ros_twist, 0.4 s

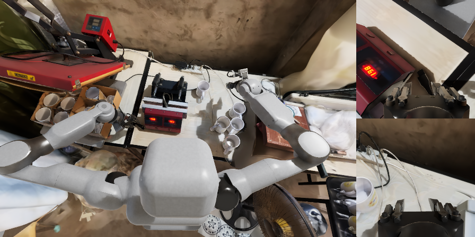R 639 -370 173, 62 2 -79, 19 -97 12, 50. L 377 225 86, 13 -31 -94, -48 81 -33, 40. Camera 11 -29 1108, 37 0 -93, 1 -100 1

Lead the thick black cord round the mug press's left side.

right_twist: {linear: {x: 0.000, y: 0.000, z: 0.000}, angular: {x: 0.00, y: 0.00, z: 0.00}}
right_gripper: {position: 0.050}
left_twist: {linear: {x: -0.052, y: 0.007, z: 0.093}, angular: {x: 0.00, y: -0.01, z: 0.01}}
left_gripper: {position: 0.044}
